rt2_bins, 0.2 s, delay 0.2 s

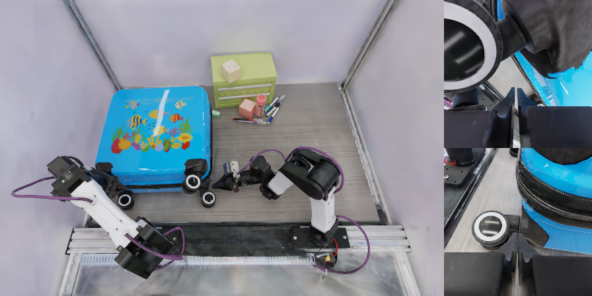R 183 71 68, -12 99 -10, 99 12 7, 0. L 138 380 189, 42 5 -90, 83 -41 37, 0. Camera -154 9 951, 50 3 -87, 0 -100 -4

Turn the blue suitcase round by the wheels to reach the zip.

0 128 128 127 127 128 128 255 128 128 128 128 128 128 255
